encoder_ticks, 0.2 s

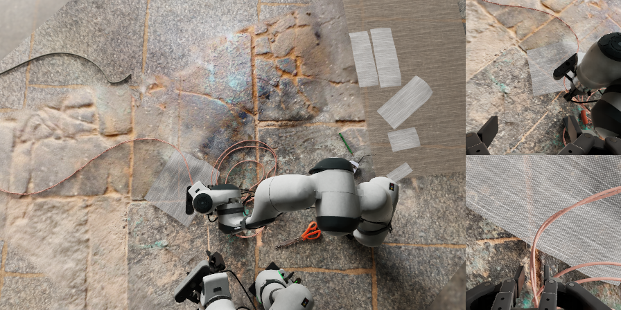R joints 22 33 19 -111 -16 140 9, 472 151 40, 0 -1 -100, 66 -75 1, 29. L joints 3 -65 8 -159 3 123 6, 347 302 403, 49 -1 -87, 0 -100 2, 89. Camera 430 56 1329, 9 -10 -99, -73 -69 0
2297,2423,2266,786,1866,3644,2153,29,2077,1311,2136,236,2087,3449,2113,89

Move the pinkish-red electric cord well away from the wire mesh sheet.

2294,2430,2267,782,1866,3655,2145,29,2077,1311,2136,236,2087,3449,2113,89
